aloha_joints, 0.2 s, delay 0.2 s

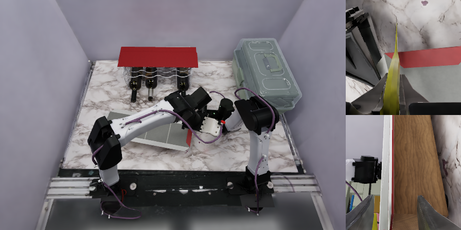R joints 16 125 41 78 -68 72, 298 -42 67, 10 99 -4, 20 -6 -98, 38. L joints -57 105 94 -53 14 56, 228 -59 150, 3 -48 -88, -90 38 -23, 7. Camera -110 43 852, 49 -1 -87, -1 -100 0
[-0.999, 1.837, 1.634, -0.922, 0.249, 0.972, 0.08, 0.279, 2.182, 0.711, 1.369, -1.190, 1.258, 0.44]

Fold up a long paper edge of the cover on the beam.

[-1.001, 1.819, 1.671, -0.890, 0.257, 0.971, 0.00, 0.279, 2.182, 0.711, 1.369, -1.190, 1.258, 0.44]
